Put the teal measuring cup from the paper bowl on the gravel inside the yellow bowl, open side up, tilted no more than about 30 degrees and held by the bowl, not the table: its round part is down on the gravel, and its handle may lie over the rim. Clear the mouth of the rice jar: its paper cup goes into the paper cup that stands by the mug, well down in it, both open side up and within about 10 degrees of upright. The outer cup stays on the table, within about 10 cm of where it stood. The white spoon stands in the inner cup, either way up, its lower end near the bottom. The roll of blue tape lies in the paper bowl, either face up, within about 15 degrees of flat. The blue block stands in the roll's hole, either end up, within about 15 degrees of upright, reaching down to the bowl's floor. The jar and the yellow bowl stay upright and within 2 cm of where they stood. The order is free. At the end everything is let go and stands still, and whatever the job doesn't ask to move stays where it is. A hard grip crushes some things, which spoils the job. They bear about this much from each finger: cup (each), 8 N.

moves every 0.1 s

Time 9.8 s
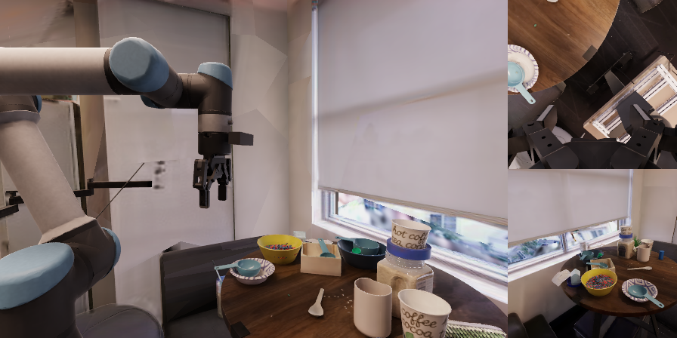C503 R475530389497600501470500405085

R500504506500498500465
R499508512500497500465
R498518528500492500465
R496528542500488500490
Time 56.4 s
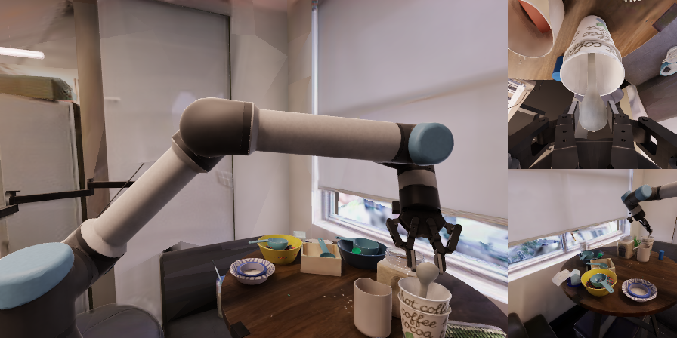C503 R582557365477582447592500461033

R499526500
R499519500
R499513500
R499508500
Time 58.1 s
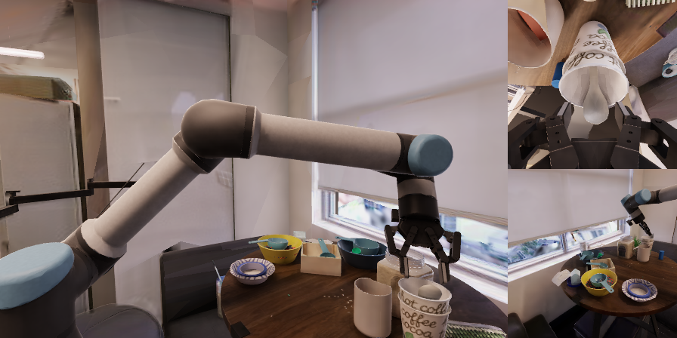C503 R582561365477582448591500460052

R483475499509516490500
R470487492515527484500
R458499485520535479500
R448511479524542474500
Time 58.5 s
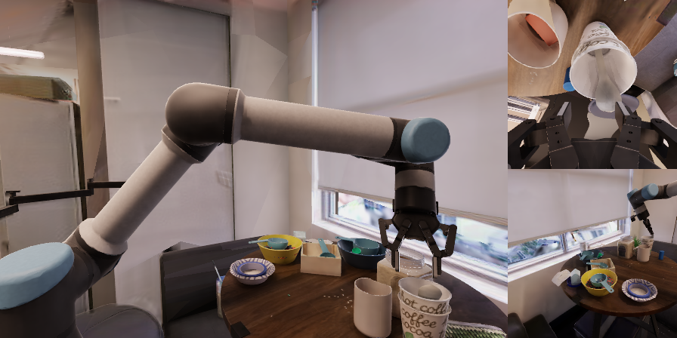C503 R575559364478590462582496443052

R442520475526547472500
R443522475525546472500
R446522476524543474500
R457517481519534479500
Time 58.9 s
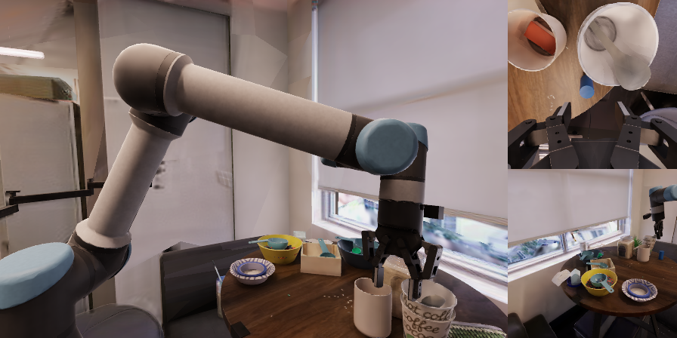C503 R564564359487598485557495418052

R466512486515526484500
R478506491510517489500
R487502494506510493500
R493499496503506496500
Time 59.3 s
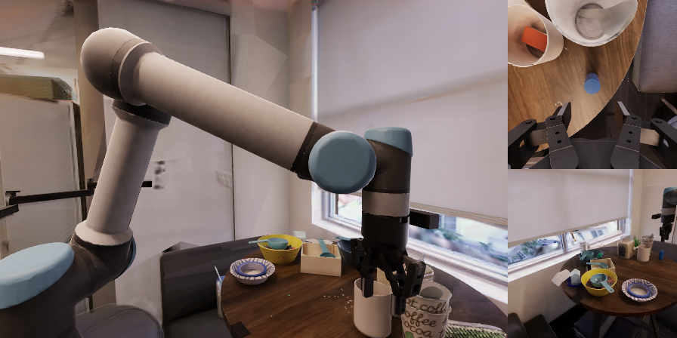C503 R556568356498600499538500407052

R497497498502503498500
R499496498
R500496499
R500496499
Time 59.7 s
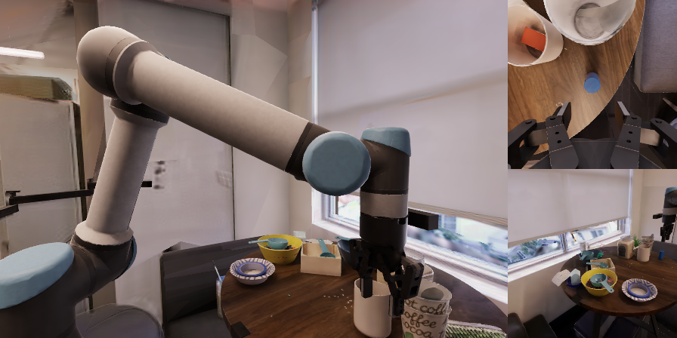C503 R555568355499600500536500407052

R500497499
R500498500
hold
hold
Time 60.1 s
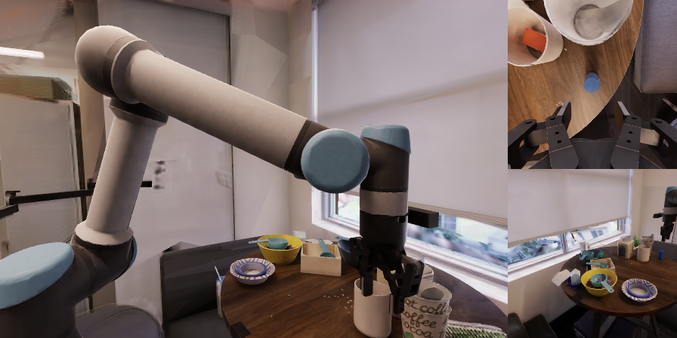C503 R555567355500600500536500407052

hold
R501505501
R502509501
R505521503
R506533504
R507546505
R507555505
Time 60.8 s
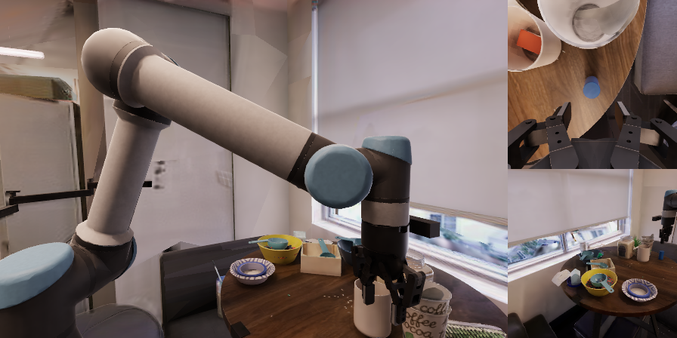C503 R556573356500600500536500407052

R506556504
R504554504
R502546503
R501538502
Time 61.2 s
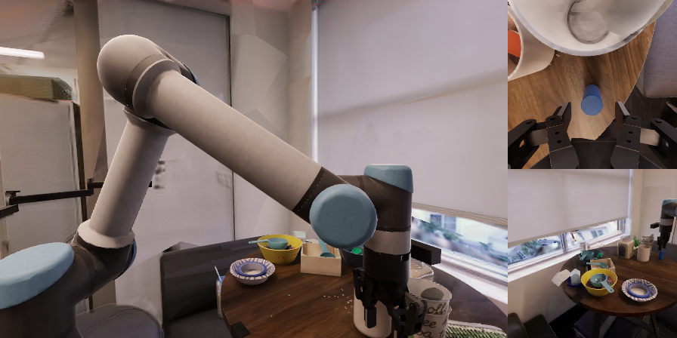C503 R558585356500600500536500407052

R500528502
R500521501
R499515501
R499510501
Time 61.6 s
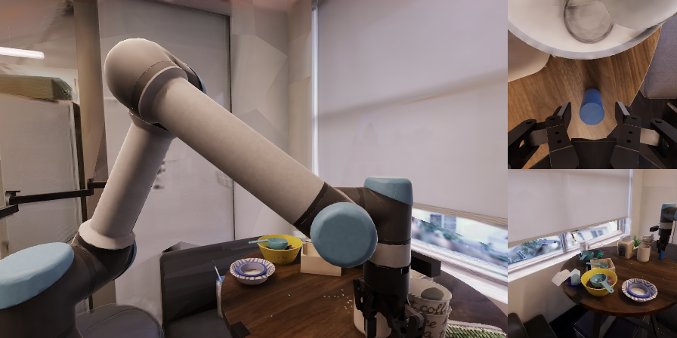C503 R558589356500600500536500407052

R499507501500500500460
R499505501500500500460
R499504501500500500460
R499503501
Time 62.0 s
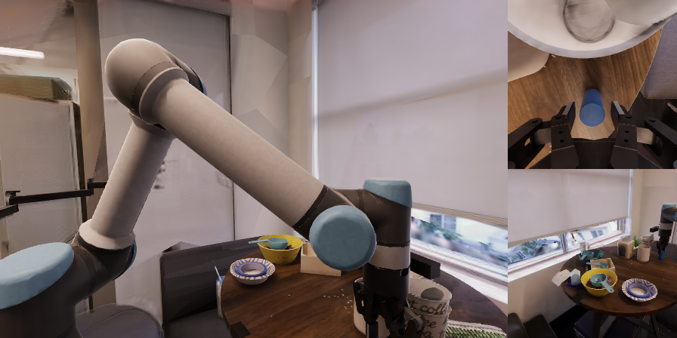C503 R558590356500600500536500407036

R499502501500500501460
R500501501500500501472
R499500501500500501473
R499500501500500501473
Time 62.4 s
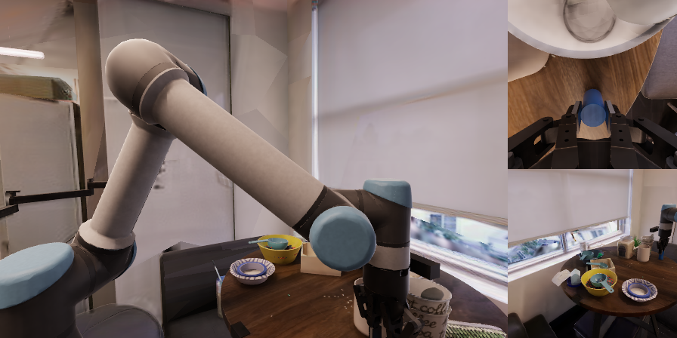C503 R558590357500600500536500407027

R499495501500500501473
R500490500
R499476502
R499463503
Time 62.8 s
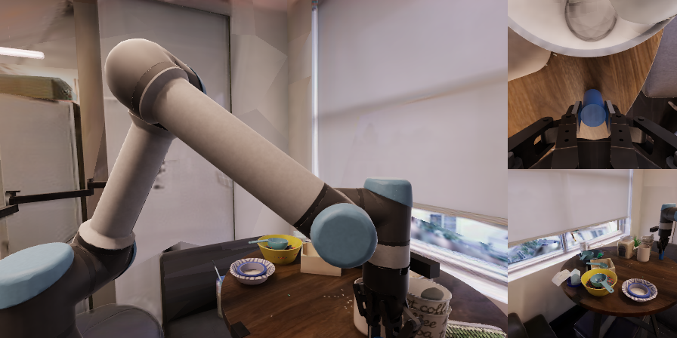C503 R557589357499600500536501407027

R493453513
R486447522
R474453540
R464460555
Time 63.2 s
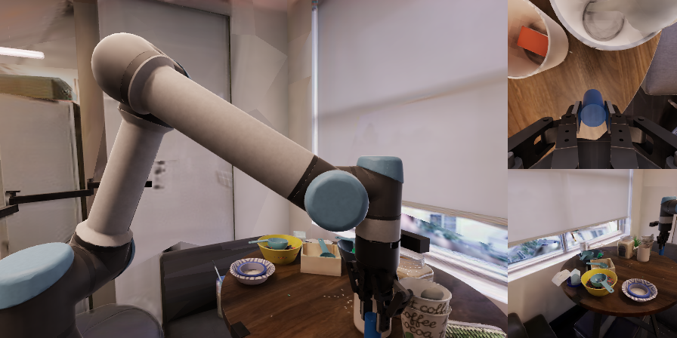C503 R554579362499600500536501407027

R454470569
R448477578
R444482584
R441485587
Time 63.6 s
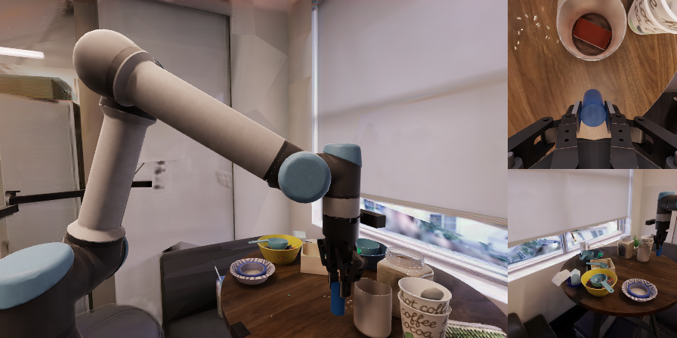C503 R542573380499600500536501407027

R440488588500498499490
R439490588500497499490
R439492589500494499490
R439495589500492499490
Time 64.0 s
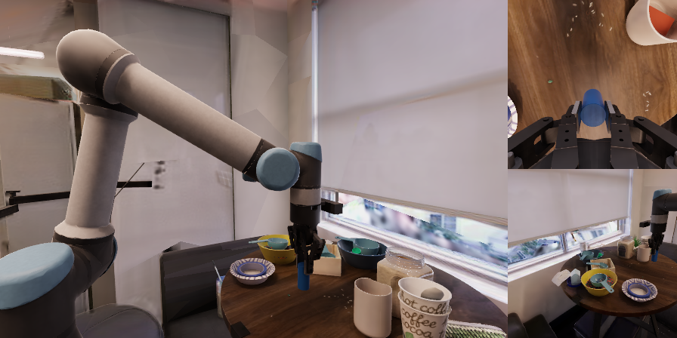C503 R528571401499600500538501408027

R440497589500490499490
R440499589500489499490
R440500588500488499490
R440500588500487499490
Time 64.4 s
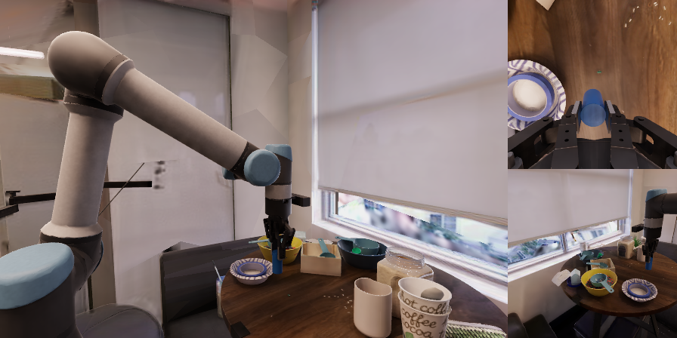C503 R513572423499600500546500411027

R444500582500488499490
R448500577500489499490
R458500561500491500490
R468500548500493500490
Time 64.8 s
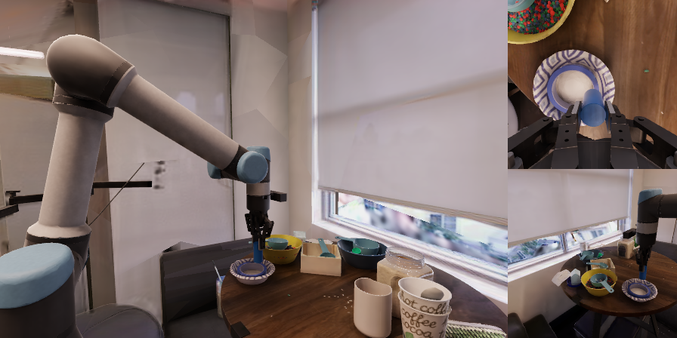C503 R501573441500600500554500416027

R480499531500495500490
R488499519
R494498510
R498498505
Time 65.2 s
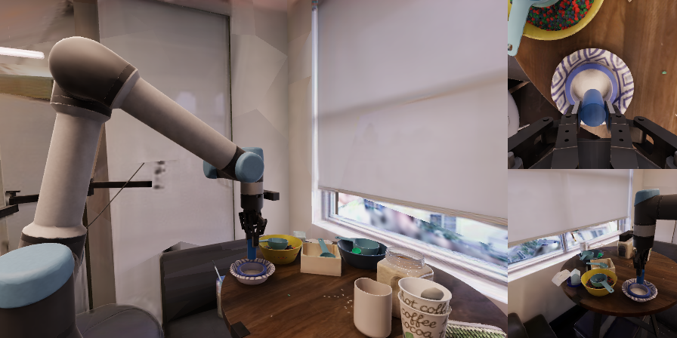C503 R497573447499600500557500418027

R500498503
R501497502
R501498501
R501498501
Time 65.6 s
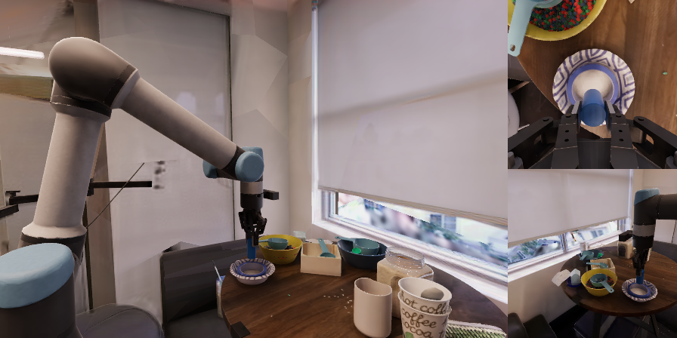C503 R496572448500600500557500418027

hold
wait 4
R500504499
R499507499
R499517499
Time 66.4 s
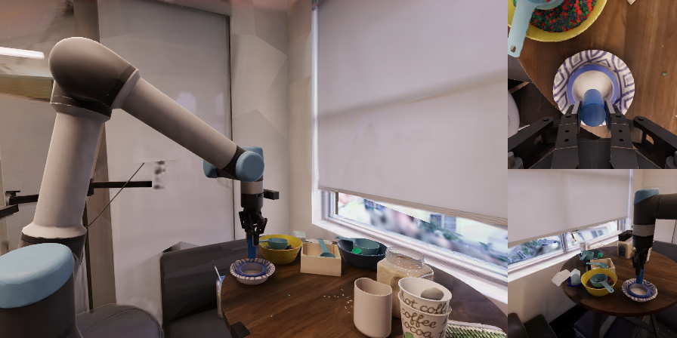C503 R497572448500600500557500418027

R499526499
R499534499
R499539499
R499538499
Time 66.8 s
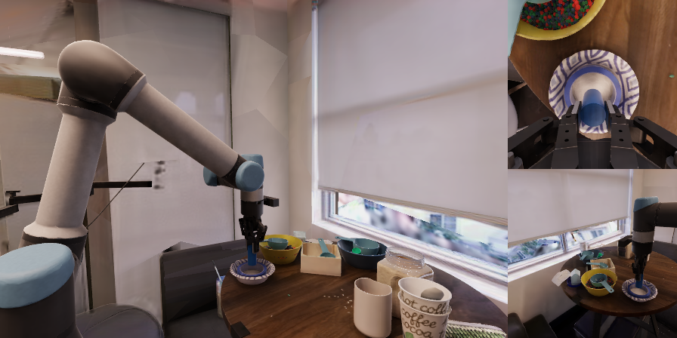C503 R497579448500600500557500418027

R499535499
R499529499
R499523499
R499517499
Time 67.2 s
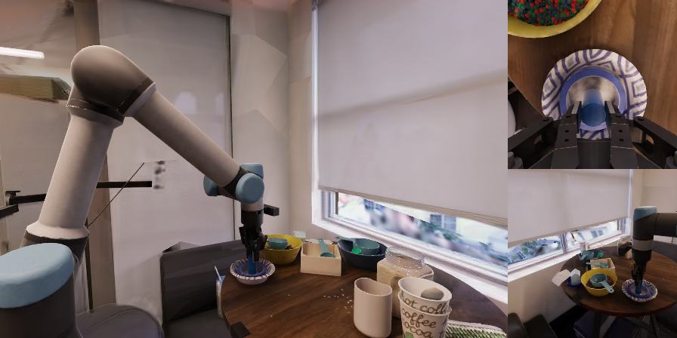C503 R497586448500600500557500418027

R499513499
R498509499
R498506499
R498504499500500500523
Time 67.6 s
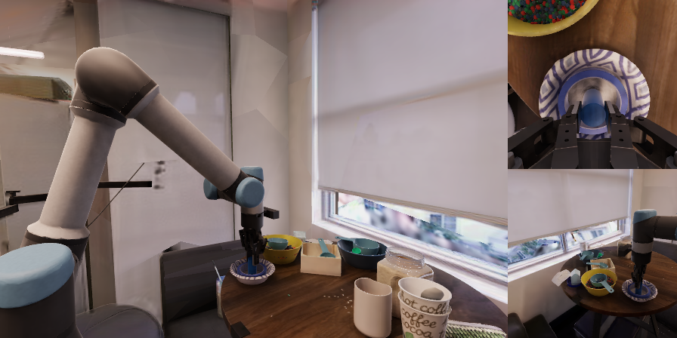C503 R497588448500600500557500418027

R499503499500500500523
R499502499500500500523
R499502499500500500523
R499501499500500500522
